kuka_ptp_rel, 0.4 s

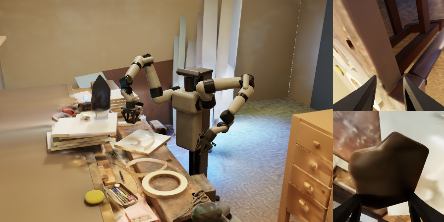R joints 2 156 46 -124 6 -63 -27, 413 -155 168, 4 1 -100, -17 99 0, 55. L joints -70 118 -82 -129 -39 -25 -9, 349 321 98, 60 -27 -76, -49 62 -61, 34. Torso joints 482. Base. Camera 1641 1256 913, -70 -63 -34, -67 74 0

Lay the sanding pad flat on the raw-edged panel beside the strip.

R: PTP_REL {A1 6.56, A2 0.81, A3 7.57, A4 0.85, A5 4.69, A6 4.88, A7 -5.49}
R: GRIP(13.5)
L: GRIP(34.7)
